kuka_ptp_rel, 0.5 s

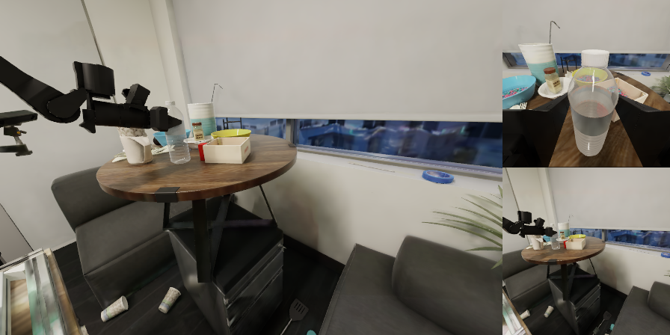R joints -3 106 52 41 0 0, 521 -26 143, 97 -5 -22, -5 -100 -1, 60. Camera 207 -551 190, 76 54 -36, 56 -82 -5

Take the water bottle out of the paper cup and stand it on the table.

PTP_REL {A1 0.02, A2 0.37, A3 -0.37, A4 0.86, A5 0.08, A6 -0.13}
GRIP(58.3)
